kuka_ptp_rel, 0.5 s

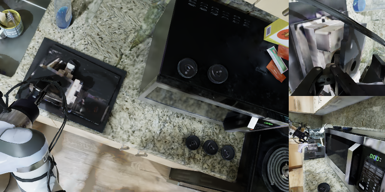R joints 30 27 6 -103 -79 130 -146, 678 304 128, 73 -36 -58, 46 -36 81, 57. Camera 452 208 1006, 21 -25 -95, -5 -97 24

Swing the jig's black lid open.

PTP_REL {A1 -0.98, A2 -10.66, A3 -1.36, A4 -10.61, A5 0.20, A6 2.24, A7 43.20}
